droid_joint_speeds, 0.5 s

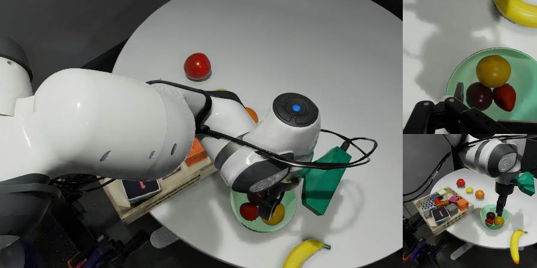R joints -46 31 18 -112 -22 145 -118, 556 -303 120, 3 -9 -100, -96 -28 -1, 88. Camera 219 -434 986, 32 37 -87, 75 -66 0

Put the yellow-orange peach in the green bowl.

[-0.09, -0.14, 0.11, 0.11, 0.26, -0.36, -0.13, 0.00]
